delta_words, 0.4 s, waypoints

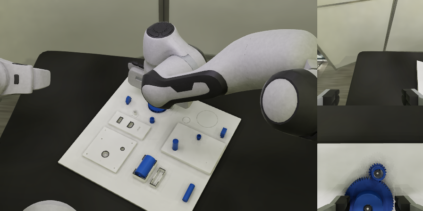R 5 926 736, 0 100 1, 87 1 -49, 53. L -359 746 678, 7 71 70, 100 0 -9, 76. Camera 955, 0 79 61, 100 0 0

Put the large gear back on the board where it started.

R left 5 up 1 near 1 tipnear 1 open 1 L right 0 open 2
